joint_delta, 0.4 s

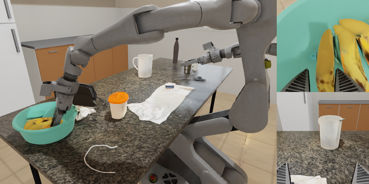R joints -144 0 9 -165 9 -24 2, 353 -260 180, 92 0 -38, -1 -100 -1, 118. L joints -13 62 107 -56 -152 21 53, 588 626 36, 21 35 -91, 87 -50 0, 49. Camera -111 962 505, 53 -75 -40, -81 -58 0

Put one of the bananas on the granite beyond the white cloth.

R500500500500500500500499 L511463516569493525462495
